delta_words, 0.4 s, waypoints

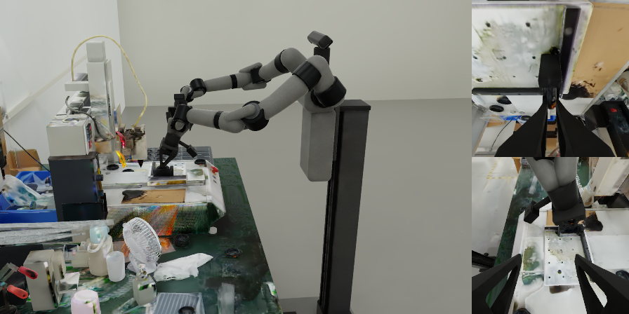R -227 588 1960, 7 57 -82, -100 2 -7, 71. L -287 693 1817, -38 93 -3, 10 1 -100, 11. Camera 933, 0 34 94, 100 0 0

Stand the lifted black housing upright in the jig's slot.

R right 0 open 1 L left 1 down 2 near 1 tipaway 0 open 19
